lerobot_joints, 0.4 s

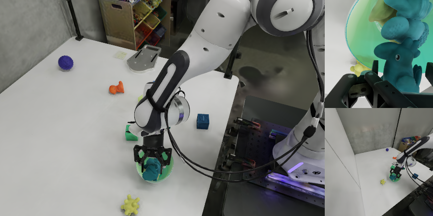R joints -5 38 21 -124 44 151 -132, 481 220 93, -15 51 -85, -97 -25 2, 68. Camera 312 545 889, 24 -61 -76, -93 -36 0
{"j1.pos": -5.4, "j2.pos": 38.3, "j3.pos": 20.5, "j4.pos": -124.2, "j5.pos": 43.5, "j6.pos": 150.6, "j7.pos": -132.0, "grip.pos": 78}

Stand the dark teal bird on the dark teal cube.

{"j1.pos": -5.5, "j2.pos": 38.3, "j3.pos": 20.6, "j4.pos": -124.2, "j5.pos": 43.5, "j6.pos": 150.6, "j7.pos": -132.0, "grip.pos": 27}
